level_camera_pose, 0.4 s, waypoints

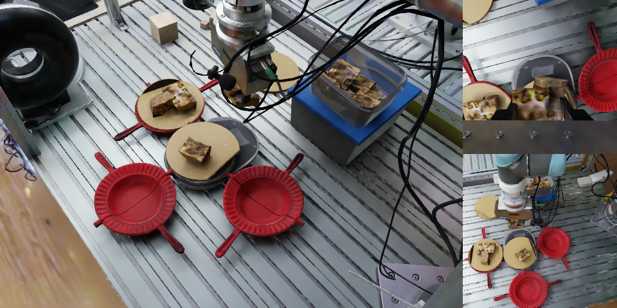R 28 559 562, 0 100 0, 43 0 -90, 49. Camera 729, 2 81 59, 100 -2 0
R507640391500600500543500410049

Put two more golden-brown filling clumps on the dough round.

R492655381500600500575500434010
